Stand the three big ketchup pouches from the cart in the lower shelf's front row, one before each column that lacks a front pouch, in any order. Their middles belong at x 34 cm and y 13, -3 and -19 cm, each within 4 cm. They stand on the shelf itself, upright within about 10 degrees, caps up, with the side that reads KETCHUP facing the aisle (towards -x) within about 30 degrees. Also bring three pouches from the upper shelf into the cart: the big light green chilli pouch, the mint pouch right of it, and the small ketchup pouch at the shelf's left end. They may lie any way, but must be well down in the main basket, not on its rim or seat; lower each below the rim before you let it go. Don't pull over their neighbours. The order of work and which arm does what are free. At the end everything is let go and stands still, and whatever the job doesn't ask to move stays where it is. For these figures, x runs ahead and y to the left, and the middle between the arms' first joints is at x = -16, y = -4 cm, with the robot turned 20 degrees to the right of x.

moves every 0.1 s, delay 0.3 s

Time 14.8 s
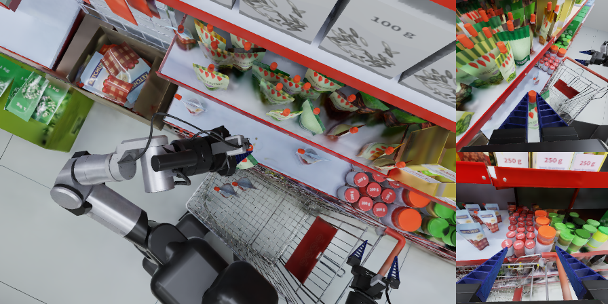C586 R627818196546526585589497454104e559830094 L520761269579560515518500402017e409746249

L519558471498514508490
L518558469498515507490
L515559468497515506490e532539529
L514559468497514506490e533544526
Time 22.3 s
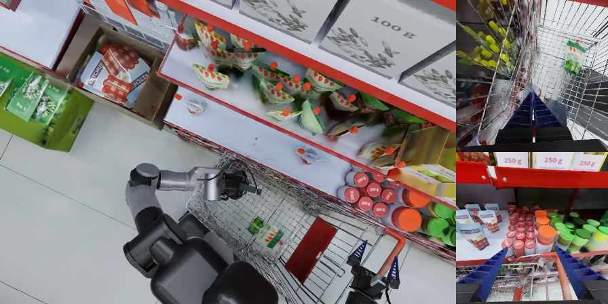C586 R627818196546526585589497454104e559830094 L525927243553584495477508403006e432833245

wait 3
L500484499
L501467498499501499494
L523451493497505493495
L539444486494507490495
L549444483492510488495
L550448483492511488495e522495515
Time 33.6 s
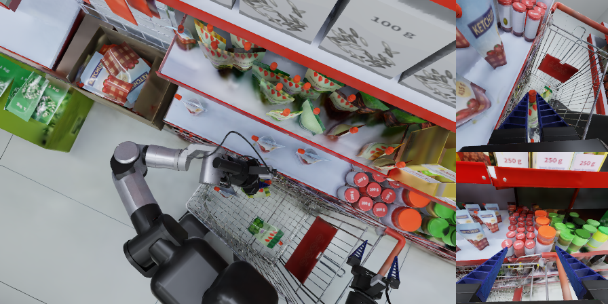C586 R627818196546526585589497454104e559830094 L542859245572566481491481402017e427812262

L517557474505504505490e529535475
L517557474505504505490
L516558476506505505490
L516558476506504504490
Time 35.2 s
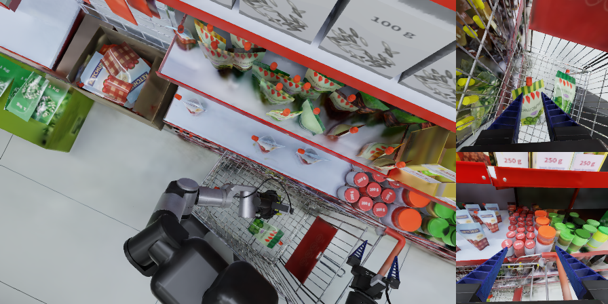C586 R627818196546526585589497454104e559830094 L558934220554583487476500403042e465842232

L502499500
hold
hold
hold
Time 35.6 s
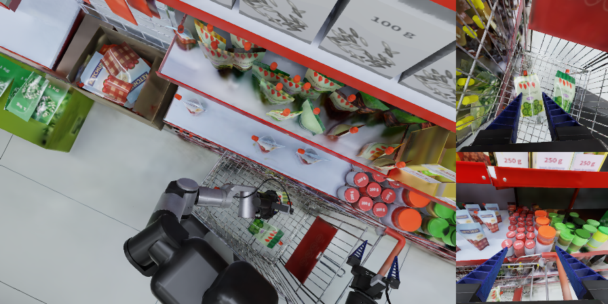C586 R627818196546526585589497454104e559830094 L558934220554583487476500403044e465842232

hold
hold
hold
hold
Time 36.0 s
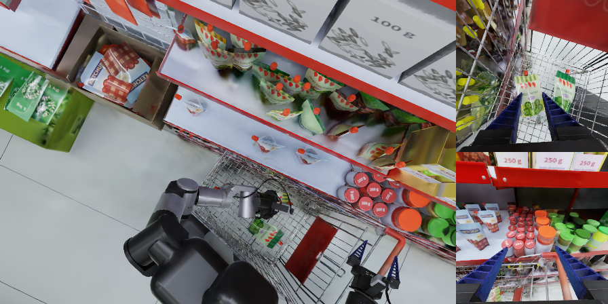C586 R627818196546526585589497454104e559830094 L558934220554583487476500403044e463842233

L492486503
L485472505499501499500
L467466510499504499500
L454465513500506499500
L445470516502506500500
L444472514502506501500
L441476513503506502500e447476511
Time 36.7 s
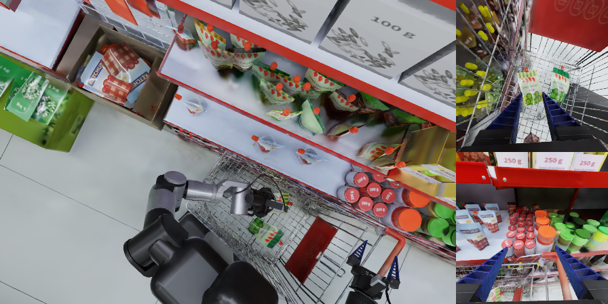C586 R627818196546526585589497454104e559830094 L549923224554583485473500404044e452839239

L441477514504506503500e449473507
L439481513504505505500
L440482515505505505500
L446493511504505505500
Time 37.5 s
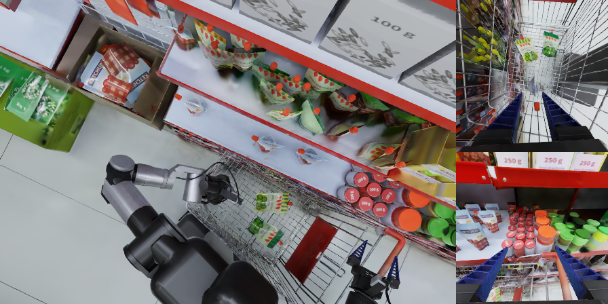C586 R627818196546526585589497454104e559830094 L502908236544589486459507409044e415816250

L497505499
hold
hold
L503510498
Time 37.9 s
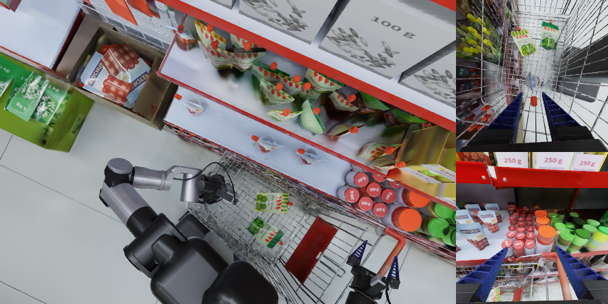C586 R627818196546526585589497454104e559830094 L499913236542590487458507410044e413818248

L506519496
L509524495500501500500
L510525496
L508521497501501501500
L506517498
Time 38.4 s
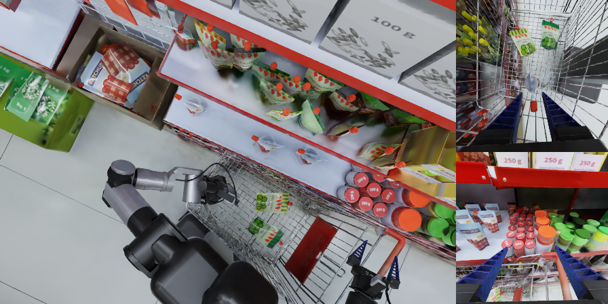C586 R627818196546526585589497454104e559830094 L500918235542590487457507410044e415821246

L504510498500501501460
L502505499500500500460
L501502500500500500470
L500501499500500500491
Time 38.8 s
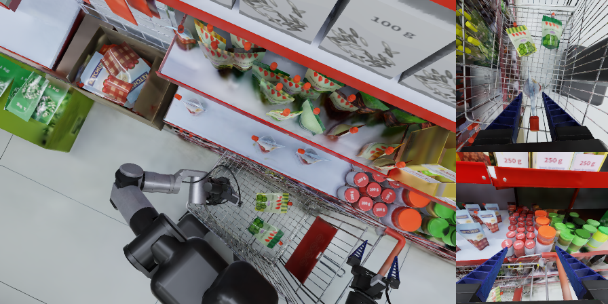C586 R627818196546526585589497454104e559830094 L503926234541590487456507411037e420827244

L499501499500500500494
L499501499500500500494
L499485500499500500494
L499469500
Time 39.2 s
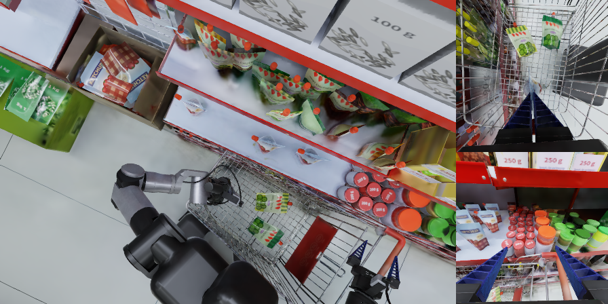C586 R627818196546526585589497454104e559830094 L504927234541590487456507411006e421827244

L505449503498499500494
L510438504496498500494
L514434510496498499495e498478519
L514435513496497500495e501479519
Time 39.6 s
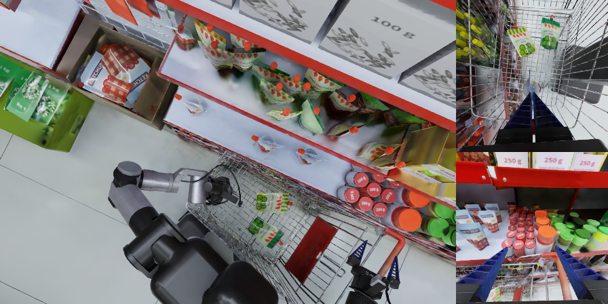C586 R627818196546526585589497454104e559830094 L503919234540591486456505410006e419824247

L511436517497497501495
L509436521498498500495
L505437523499498500495
L503437523500497501495
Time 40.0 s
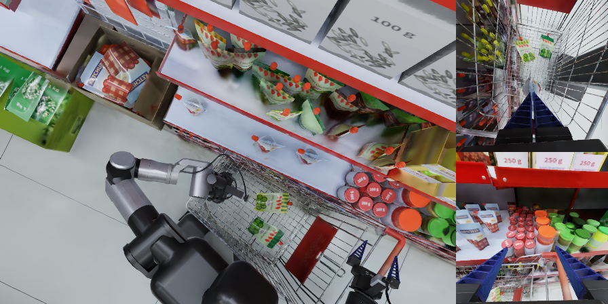C586 R627818196546526585589497454104e559830094 L506893238538590481461497408006e417813255

L501438524e499468512
L501438525502498499495e497469508
L499440527503497499495
L499440528503497499495
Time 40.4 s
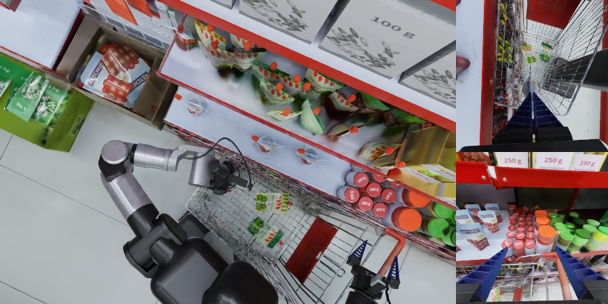C586 R627818196546526585589497454104e559830094 L507867246537591479465492407006e418798263

L498443534505497498495
L498446539507497497495
L496463550509497495495
L497478559510497493495
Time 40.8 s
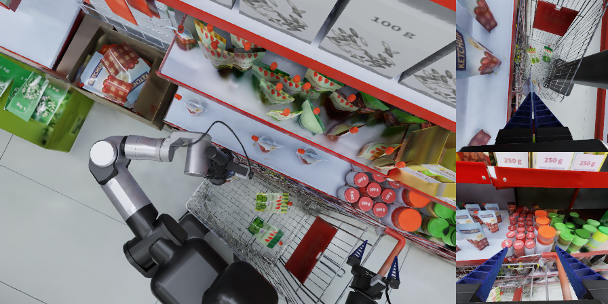C586 R627818196546526585589497454104e559830094 L505843257538591482468495405006e417785265

L497497560508497493495
L500510557507498492495
L502520542504498495495
L504523529502498497495
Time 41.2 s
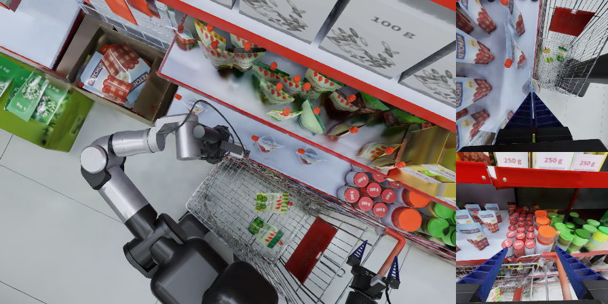C586 R627818196546526585589497454104e559830094 L504830278545589496471510405006e414780264

L504520513
L502515504
L502507500
L501502500
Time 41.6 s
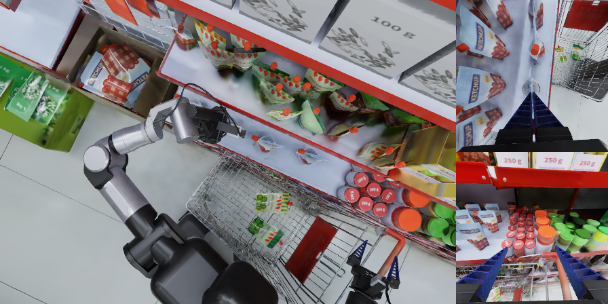C586 R627818196546526585589497454104e559830094 L504838294550586502474517405006e413787263

L500502499
L500502499
L500502499
L500502499
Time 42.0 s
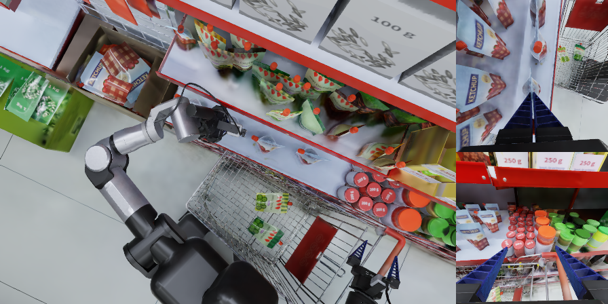C586 R627818196546526585589497454104e559830094 L505840295551586502474518405006e414788263

L500502499
L500502499
L498500499500500500540
L497498499500500500540
L493489498500501500540
L488481498500501500532
L479470498501499499518
L472463495500497498506
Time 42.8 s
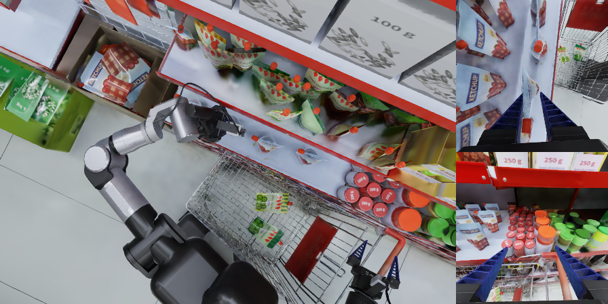C586 R627818196546526585589497454104e559830094 L504839295552586502475518405043e412788262

L465463490501487490478
L460467485501477482478
L463458494502477483488
L471446508503479486500
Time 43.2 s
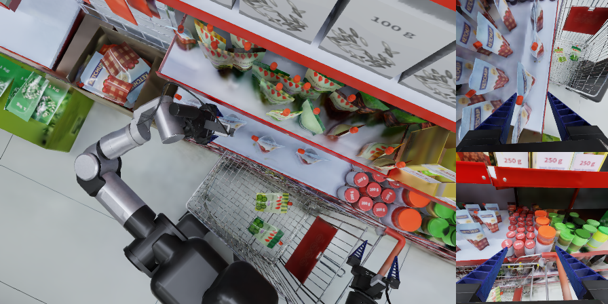C586 R627818196546526585589497454104e559830094 L494826293556583505481519404062e407788257

L477441516503482487500
L479441519503484488500e492485496
L480441522503483487500e491482496
L478443523504482487500
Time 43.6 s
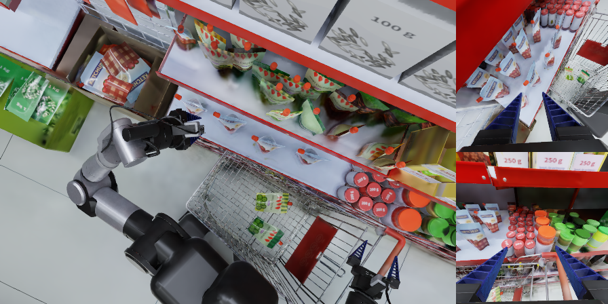C586 R627818196546526585589497454104e559830094 L481807293568568527517521404045e398800243

L479444527504482486500
L481444530504482486500
L484446534504483486500
L486449538503484486500
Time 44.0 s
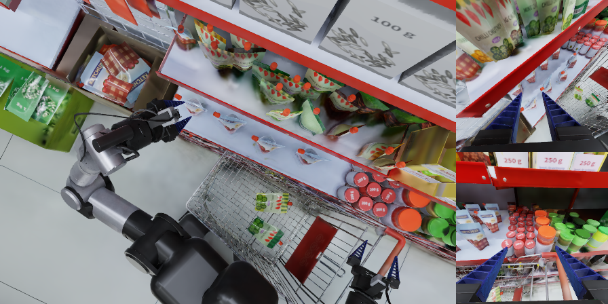C586 R627818196546526585589497454104e559830094 L472782302570552548546519413045e396795242

L488452541502485486500
L490453543502485487500
L496463541501487490500e504473508
L501473539501489492500e505474507
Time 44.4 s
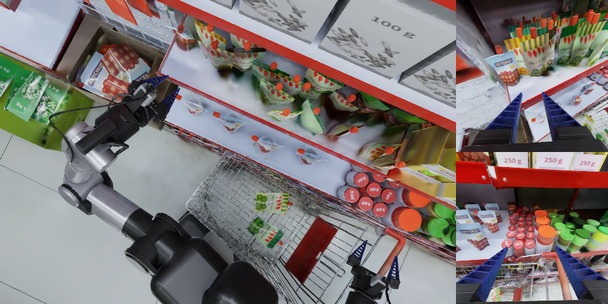C586 R627818196546526585589497454104e559830094 L465760318564535568570511429045e397788246

L505489532500493496500
L510500523499498498500
L507503512
L502502503
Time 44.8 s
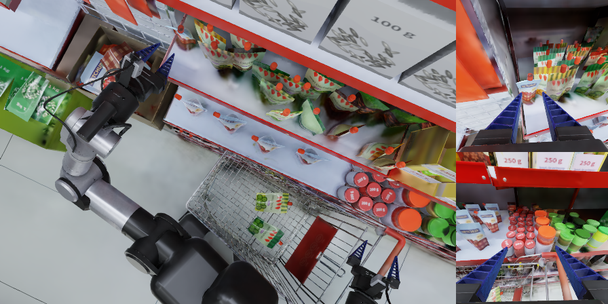C586 R627818196546526585589497454104e559830094 L463746335555524580582502443045e399778249

hold
hold
L509502511500499501495
L517505522500499501495
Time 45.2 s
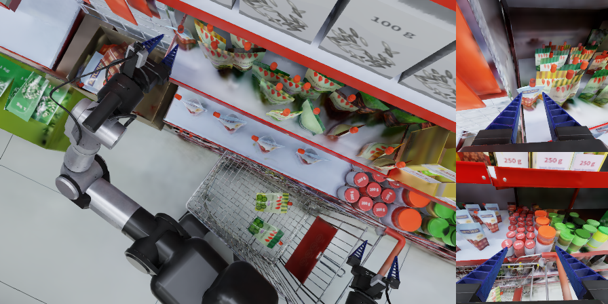C586 R627818196546526585589497454104e559830094 L465746339555524580583500444045e400775251

L517508522
L513507520
L508504512499500500460
L504503505499500500460
L502501502500500500475
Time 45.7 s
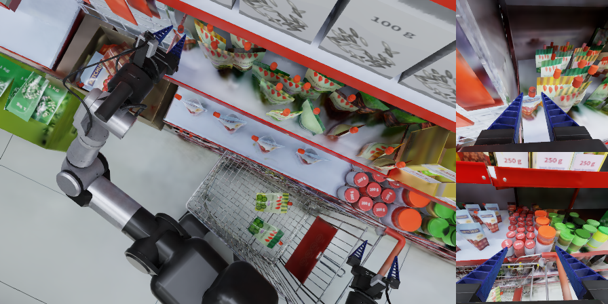C586 R627818196546526585589497454104e559830094 L470747347554524581583501445040e402772253

L501501500500500501482
L500501500500500501482
L500501500500500500482
L496489491
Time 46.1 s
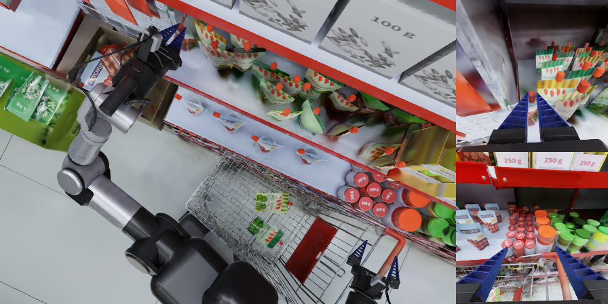C586 R627818196546526585589497454104e559830094 L472748349554524581583500445018e403770254

L492477483
L486470464
L480473448
L488481439500507500490
L500488435499512501490
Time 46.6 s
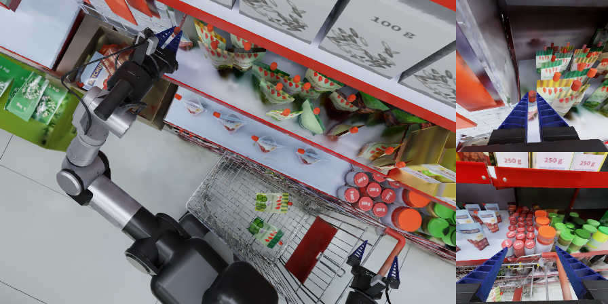C586 R627818196546526585589497454104e559830094 L469743344553526581584500445018e403770253

L509500437498515502490
L516509439498518502490
L519525448498518503490
L520537456498518503490
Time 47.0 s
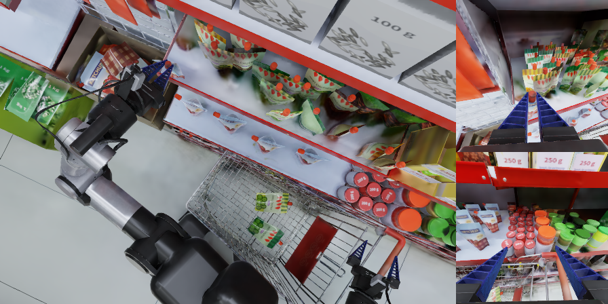C586 R627818196546526585589497454104e559830094 L467738318562529573576500435018e401774252

L521548464497516504490e491530487
L522552469497515504490e492531485
L521556473497514505490
L521557474497513505490
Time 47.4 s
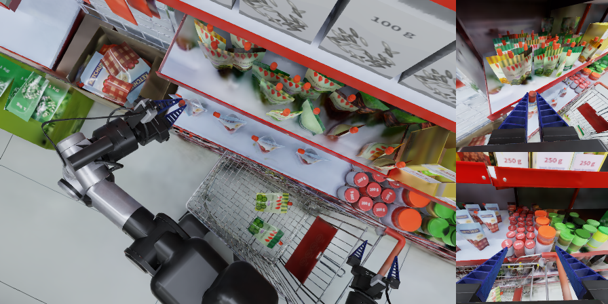C586 R627818196546526585589497454104e559830094 L475750297578534553556499417018e399782249

L521557474497513504490
L521557475497513504490
L520557474497513505490
L520557474497512505490
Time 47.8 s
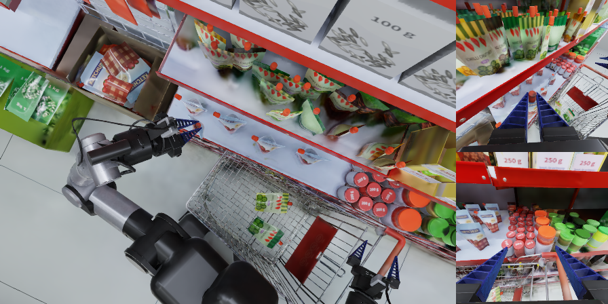C586 R627818196546526585589497454104e559830094 L484774286584542534539498408018e397796244

L520557473497512505490e498518482
L519557472496512506490e498513483
L517559472496511506490
L518557471497511506490
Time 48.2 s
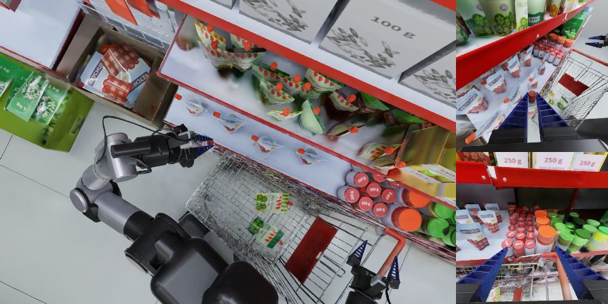C586 R627818196546526585589497454104e559830094 L493798276586549517521497402018e398808238

L517557470497511506490
L516557470497511506490
L515557469497510506490
L515556469497510505490e504507496
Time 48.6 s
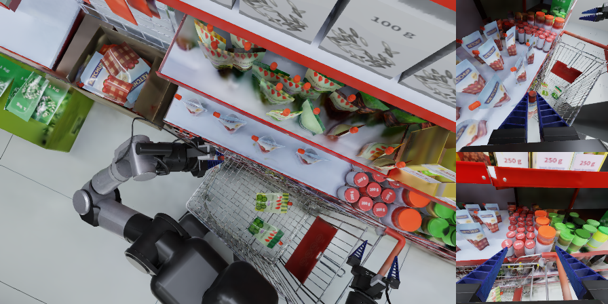C586 R627818196546526585589497454104e559830094 L500823265582557501506494400018e399813232

L514556469498510505490e505508498
L511559470499509506490
L512557470500509506490
L512557470500509506490
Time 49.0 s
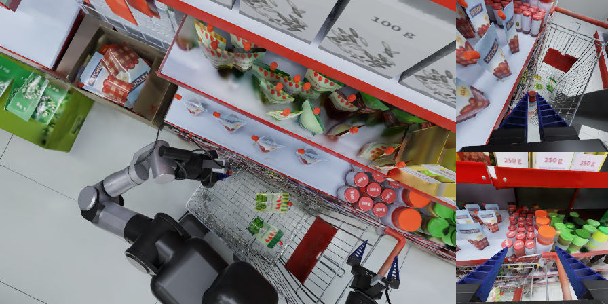C586 R627818196546526585589497454104e559830094 L506847254576564488492491401018e401818230

L511556470501509506490
L509557470502508507490
L509557471503508507490
L508557471504508508490
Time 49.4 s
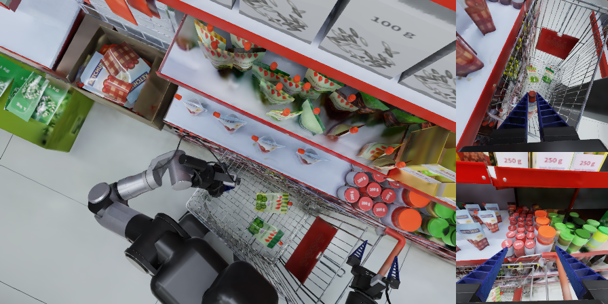C586 R627818196546526585589497454104e559830094 L510872243567572480480491402018e406824229

L507558471505508508490
L506558471506508508490
L504559474506507508490
L504559476505507508490
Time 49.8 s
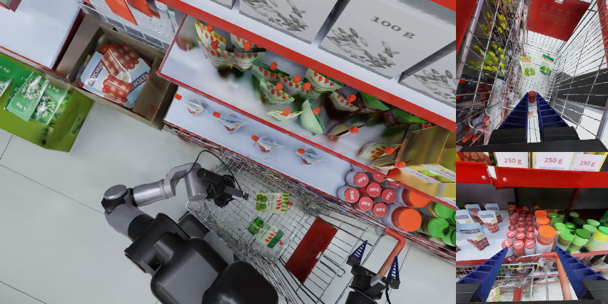C586 R627818196546526585589497454104e559830094 L513897232555581479470495405018e415833225

L503554483504505506490
L503547489503503504490
L501536495502501503490
L501526497
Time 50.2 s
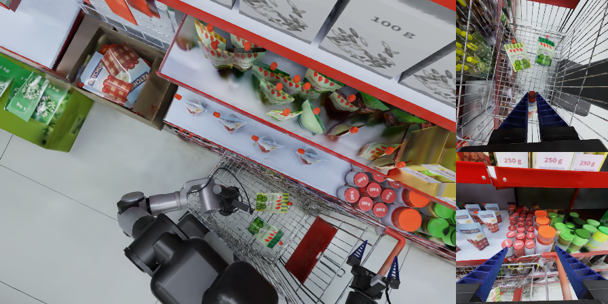C586 R627818196546526585589497454104e559830094 L515922222543588481462499408018e425840220

L501511500500500500528
L500501500500500499528
L502497501500500499521
hold
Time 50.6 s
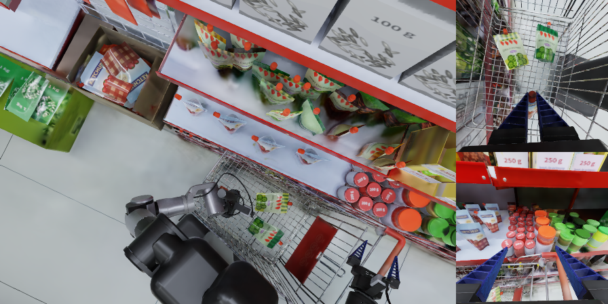C586 R627818196546526585589497454104e559830094 L514936220540590483460500408021e431843218

hold
hold
hold
hold
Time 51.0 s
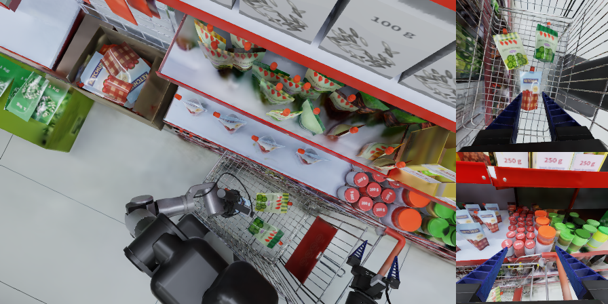C586 R627818196546526585589497454104e559830094 L515936220540590483460500408044e431843217

hold
hold
hold
L496485502500501500515
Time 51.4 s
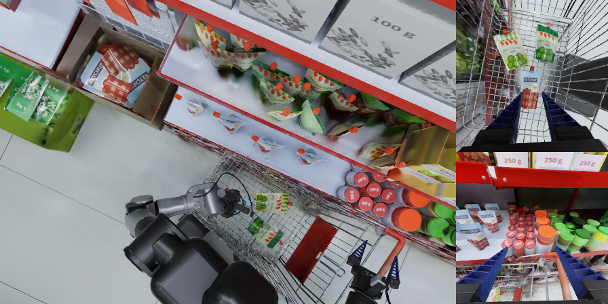C586 R627818196546526585589497454104e559830094 L515936220540590483460500408044e430843218

L493470503500501500515
L490454505499500499508
L488443506
L487440508
L487440507
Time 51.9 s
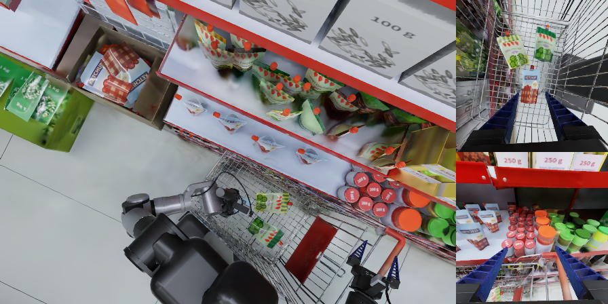C586 R627818196546526585589497454104e559830094 L512927221540590482460499409059e426841219

L487447506
L489453505
L491465503
L493475502502500500500e495496501
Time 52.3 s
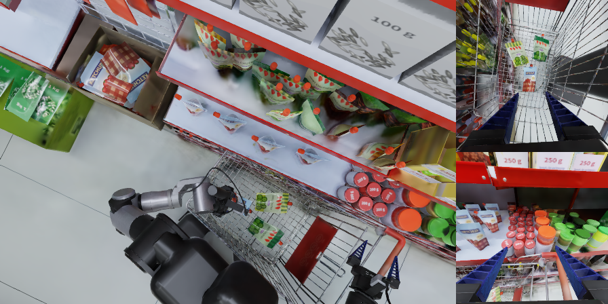C586 R627818196546526585589497454104e559830094 L506903224540590481460499408059e417835224

L496488501e498500497
L500496499
L500500499
hold
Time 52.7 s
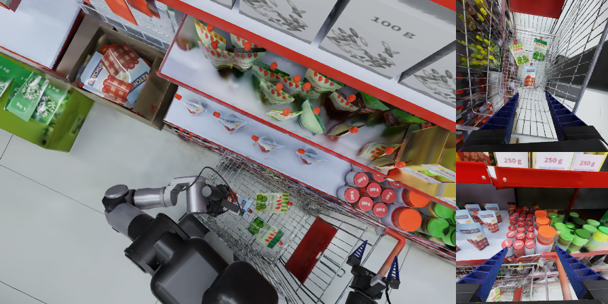C586 R627818196546526585589497454104e559830094 L503890226540590483460500409059e414832226

hold
hold
hold
hold
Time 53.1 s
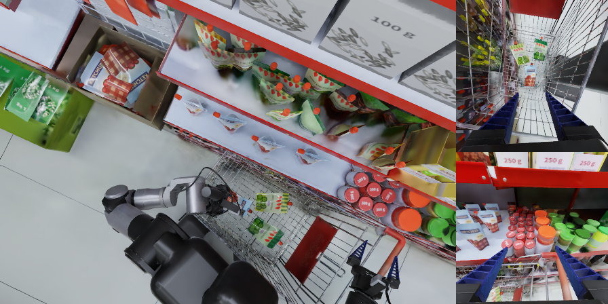C586 R627818196546526585589497454104e559830094 L503889226540590483460500409059e414832226

hold
hold
hold
hold
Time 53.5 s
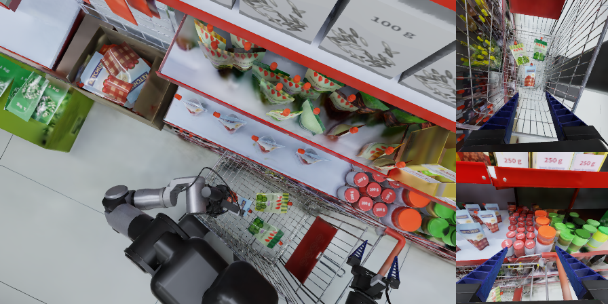C586 R627818196546526585589497454104e559830094 L503889225540590483460500408059e414832226

hold
hold
hold
hold
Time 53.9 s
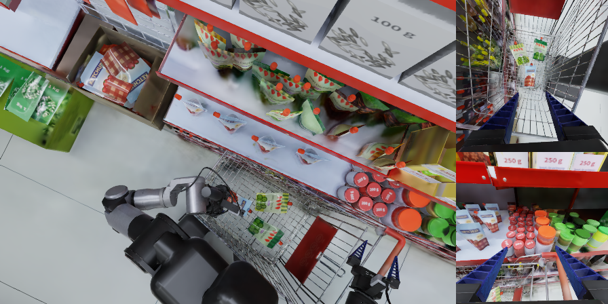C586 R627818196546526585589497454104e559830094 L503889225540590483460500408059e414832226

done
